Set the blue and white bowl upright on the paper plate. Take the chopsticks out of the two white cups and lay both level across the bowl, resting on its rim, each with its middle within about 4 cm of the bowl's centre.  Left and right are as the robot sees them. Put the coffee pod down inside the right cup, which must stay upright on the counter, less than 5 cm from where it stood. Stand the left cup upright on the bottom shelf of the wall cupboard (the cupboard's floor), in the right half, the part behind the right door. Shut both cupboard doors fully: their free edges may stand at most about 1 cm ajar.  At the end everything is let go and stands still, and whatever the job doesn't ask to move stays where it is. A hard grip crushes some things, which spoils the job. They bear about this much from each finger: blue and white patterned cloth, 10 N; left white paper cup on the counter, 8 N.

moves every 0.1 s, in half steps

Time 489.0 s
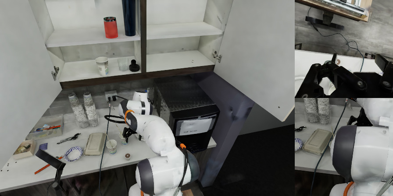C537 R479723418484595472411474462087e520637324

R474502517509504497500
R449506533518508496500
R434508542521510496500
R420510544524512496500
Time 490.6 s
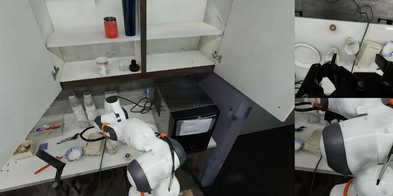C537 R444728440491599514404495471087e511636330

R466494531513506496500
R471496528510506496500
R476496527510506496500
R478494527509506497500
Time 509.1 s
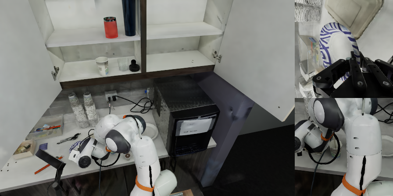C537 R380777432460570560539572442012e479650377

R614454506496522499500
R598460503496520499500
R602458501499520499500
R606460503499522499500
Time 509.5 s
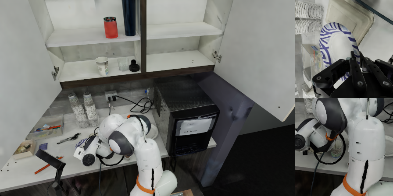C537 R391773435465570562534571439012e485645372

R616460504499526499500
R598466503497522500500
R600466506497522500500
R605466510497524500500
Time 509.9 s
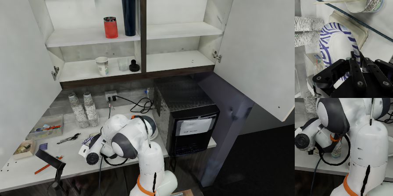C537 R402770437471570565529571436012e490641366

R614466517497526500500
R596472510499520499500
R596472513499520499500
R600474514499522499500
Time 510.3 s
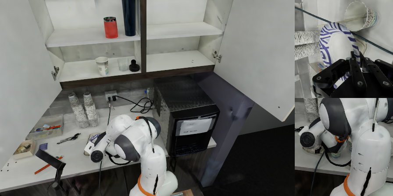C537 R413767441477570567523571434012e494639362

R609476520497526500500
R592478514497520500500
R592480517497520500500
R594482523499522499500
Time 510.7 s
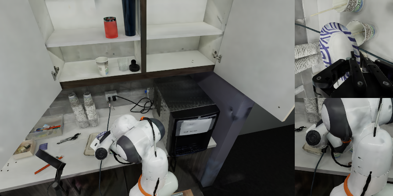C537 R424766446483570569517571432012e497638359

R603484528499526499500
R585486518499520499500
R587488521499520499500
R589488525499522499500
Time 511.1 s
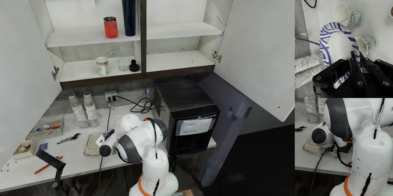C537 R434765451489570570511571430012e499637358

R600490534500524500500
R582490524500520500500
R583494528500520500500
R583496531500520500500
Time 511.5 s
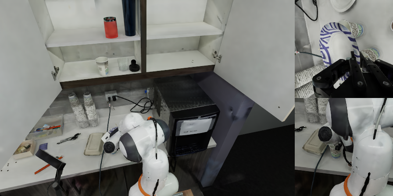C537 R445765457496570571504571430012e501637359

R591500539500522500500
R573500529500518500500
R573506535500518500500
R570512541499518501500
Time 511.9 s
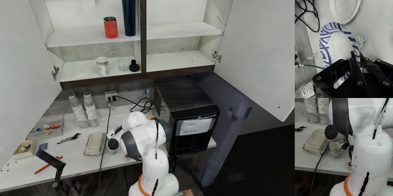C537 R455765463502570571498571430012e502637360

R578520552499520501500
R563518545499516499500
R562526549499516499500
R560532553499516499500
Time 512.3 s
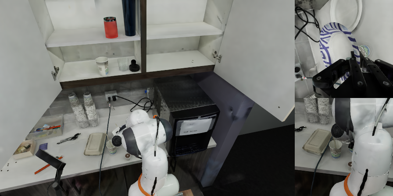C537 R465768469508571570492571430012e503638364

R567536560499518499500
R554530550500514500500
R554536553499514501500
R554540556499516501500
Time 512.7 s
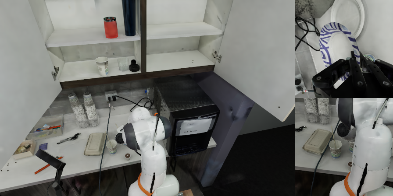C537 R473772477513571569487570430012e503640371

R561544563499518501500
R549536550499514499500
R547544552499512499500
R547550554499512499500
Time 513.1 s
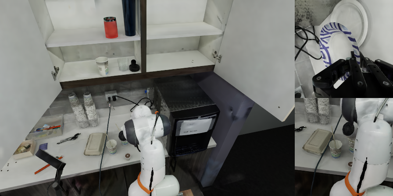C537 R479777484517572568482570431012e503644379

R554556562500514500500
R545546549499512501500
R545550552499512501500
R544552554499512501500
